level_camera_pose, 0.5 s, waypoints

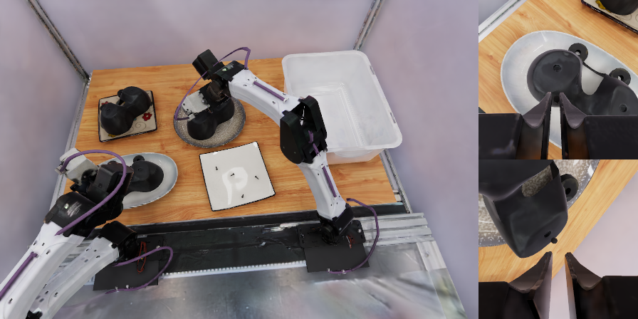R -76 712 640, -27 85 46, -55 -53 65, 16. L -391 691 302, -60 45 67, 71 -9 70, 6. Camera 847, -1 88 47, 100 1 0
R481678410473585546445447565016 L402673325440545567571491570006

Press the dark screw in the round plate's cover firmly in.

R481678410473584546446447565015 L401671326440544567571491570000
